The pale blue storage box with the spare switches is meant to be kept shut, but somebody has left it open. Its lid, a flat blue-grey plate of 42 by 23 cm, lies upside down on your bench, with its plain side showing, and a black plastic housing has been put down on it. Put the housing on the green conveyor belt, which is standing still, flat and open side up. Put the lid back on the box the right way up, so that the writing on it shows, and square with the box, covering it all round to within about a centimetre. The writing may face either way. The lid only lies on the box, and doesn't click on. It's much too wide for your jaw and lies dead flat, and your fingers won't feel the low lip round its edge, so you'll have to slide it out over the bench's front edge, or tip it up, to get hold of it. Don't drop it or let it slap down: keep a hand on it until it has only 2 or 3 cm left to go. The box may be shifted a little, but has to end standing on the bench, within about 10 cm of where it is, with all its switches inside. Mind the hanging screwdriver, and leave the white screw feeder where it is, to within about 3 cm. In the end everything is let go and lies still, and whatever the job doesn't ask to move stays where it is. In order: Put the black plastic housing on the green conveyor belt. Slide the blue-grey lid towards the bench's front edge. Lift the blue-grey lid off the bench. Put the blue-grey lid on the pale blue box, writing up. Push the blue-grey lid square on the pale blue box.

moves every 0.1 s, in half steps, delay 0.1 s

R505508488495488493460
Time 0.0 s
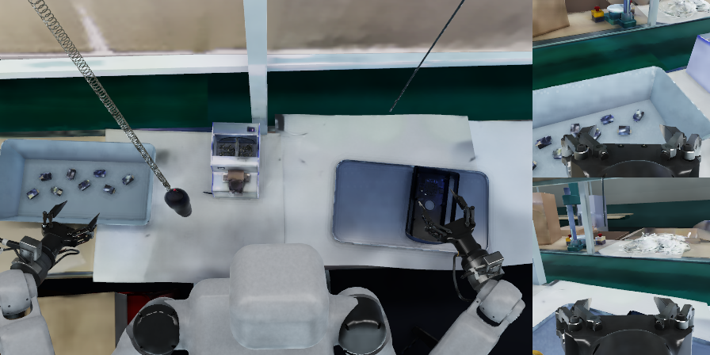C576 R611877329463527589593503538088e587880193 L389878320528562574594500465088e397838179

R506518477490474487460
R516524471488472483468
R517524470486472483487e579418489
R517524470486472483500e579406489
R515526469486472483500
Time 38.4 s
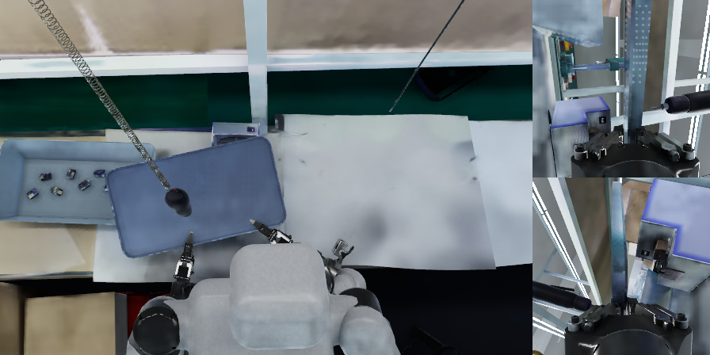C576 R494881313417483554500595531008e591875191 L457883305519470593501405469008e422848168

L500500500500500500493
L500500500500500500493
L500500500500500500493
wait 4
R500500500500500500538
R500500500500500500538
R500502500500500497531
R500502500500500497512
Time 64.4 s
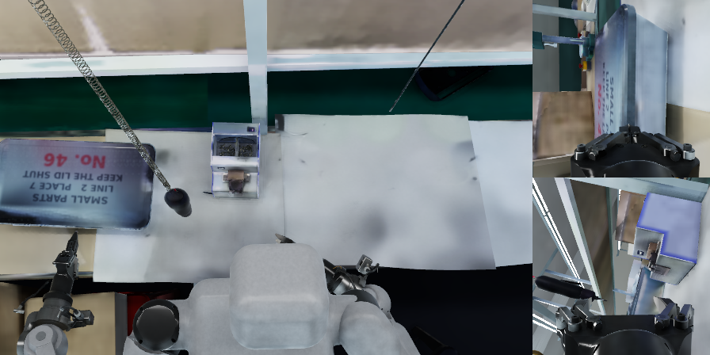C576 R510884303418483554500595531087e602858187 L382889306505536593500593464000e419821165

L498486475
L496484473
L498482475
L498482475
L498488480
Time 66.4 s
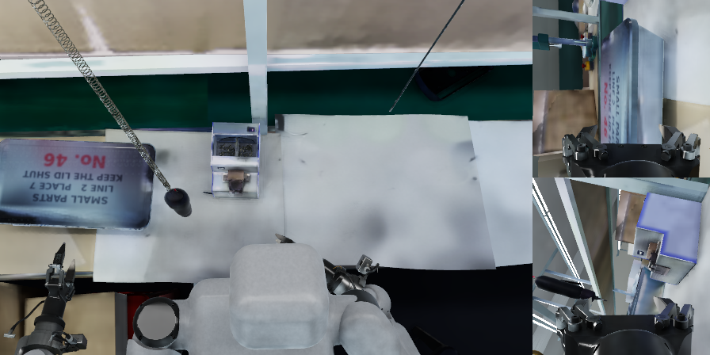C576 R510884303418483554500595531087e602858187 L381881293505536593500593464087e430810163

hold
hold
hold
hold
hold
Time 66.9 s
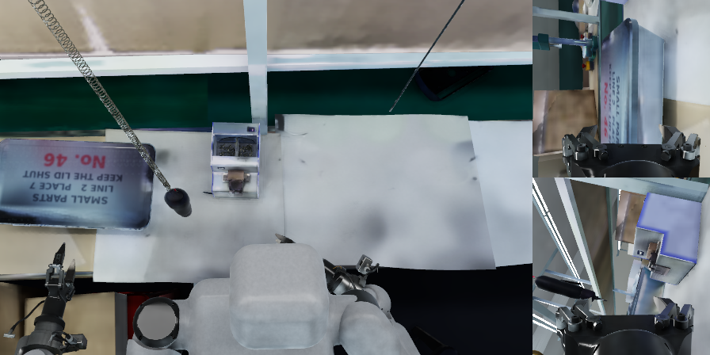C576 R510884303418483554500595531087e602858187 L381881293505536593500593464087e430810163

done
